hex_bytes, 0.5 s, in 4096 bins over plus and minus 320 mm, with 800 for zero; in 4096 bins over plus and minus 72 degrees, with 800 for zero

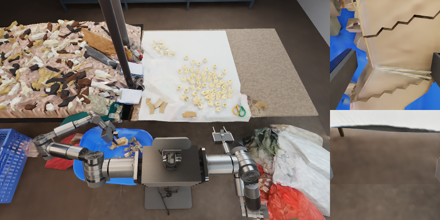R 450 1307 527, -1 39 92, 100 -2 2, 80. L -385 1272 409, 37 87 -32, 8 -38 -92, 53. Camera 1518, 0 88 47, 100 0 0

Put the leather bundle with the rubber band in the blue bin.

80080080080080080002449A8299BD8C97F97D2DB8
